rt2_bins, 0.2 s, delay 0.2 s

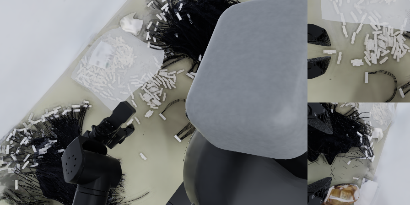R 264 -447 245, 52 20 -83, 37 -93 0, 92. L 271 106 22, -5 -43 -90, -99 11 0, 21. Camera 145 116 937, 11 -13 -99, -78 -62 0

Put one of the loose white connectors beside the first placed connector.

0 128 128 128 128 128 128 0 128 128 128 129 129 129 255
